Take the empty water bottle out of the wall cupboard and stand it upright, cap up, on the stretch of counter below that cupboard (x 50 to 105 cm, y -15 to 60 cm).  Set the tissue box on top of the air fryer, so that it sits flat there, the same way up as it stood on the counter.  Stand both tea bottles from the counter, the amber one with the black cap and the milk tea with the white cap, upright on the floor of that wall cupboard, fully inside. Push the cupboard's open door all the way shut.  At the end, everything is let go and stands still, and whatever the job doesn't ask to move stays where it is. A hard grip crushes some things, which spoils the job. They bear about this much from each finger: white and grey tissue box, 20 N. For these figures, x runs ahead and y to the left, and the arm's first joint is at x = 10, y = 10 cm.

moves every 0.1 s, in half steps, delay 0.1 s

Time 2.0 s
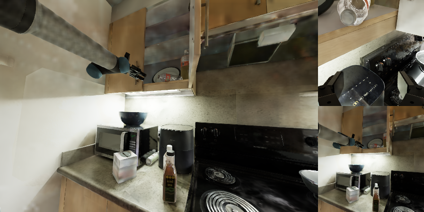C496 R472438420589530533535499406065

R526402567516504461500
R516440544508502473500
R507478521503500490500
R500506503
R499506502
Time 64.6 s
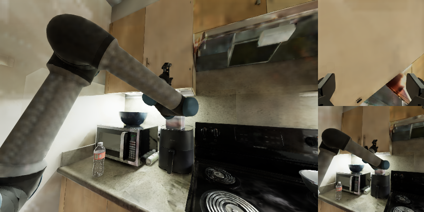C496 R515431410538429559482431430085

hold
hold
hold
hold
hold
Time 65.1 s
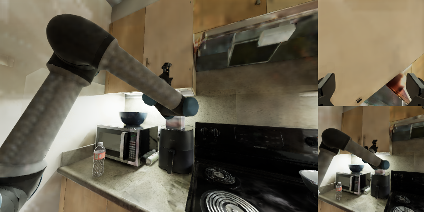C496 R515431410538429559482431430085

done
